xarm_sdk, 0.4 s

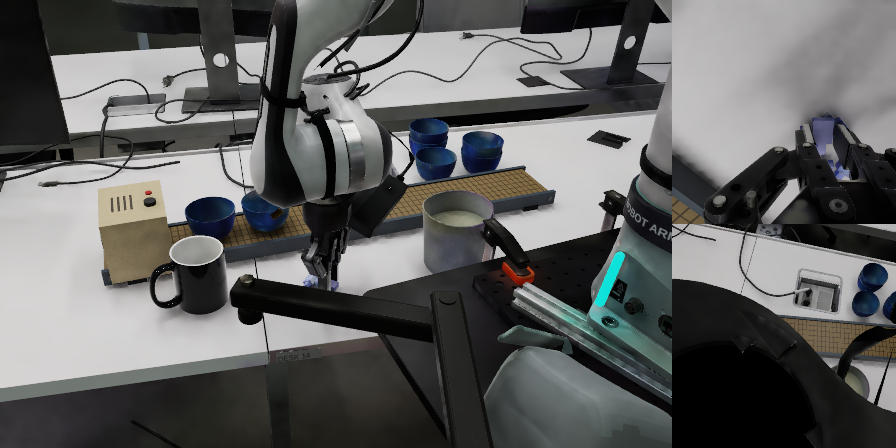R 399 239 25, 0 0 -100, -67 74 0, 24. Camera -384 528 667, 79 -30 -54, -36 -93 0
arm.set_servo_cartesian([398.7, 238.6, 24.6, 179.8, -0.2, -137.7])
arm.set_gripper_position(231)

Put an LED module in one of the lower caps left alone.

arm.set_servo_cartesian([399.0, 239.1, 24.6, 179.9, 0.0, -137.6])
arm.set_gripper_position(1)
